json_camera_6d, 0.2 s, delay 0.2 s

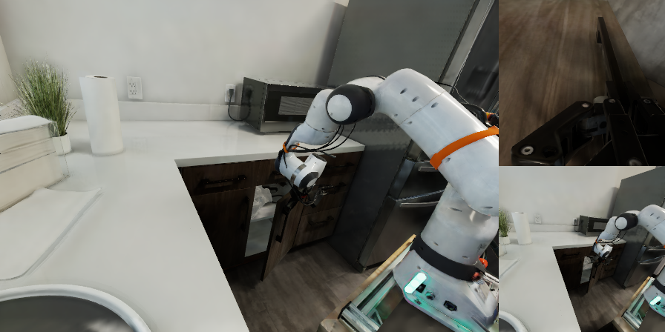R 192 235 1134, -30 79 53, -56 30 -77, 11. Camera 398, 13 -90 -42
{"arm": {"position": [0.192, 0.235, 1.134], "rotation": [0.768, 0.533, -0.356, -0.564, 0.298, -0.770], "gripper": 0.011}}

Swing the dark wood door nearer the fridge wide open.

{"arm": {"position": [0.272, 0.259, 1.105], "rotation": [0.873, 0.455, -0.179, -0.360, 0.351, -0.864], "gripper": 0.000}}
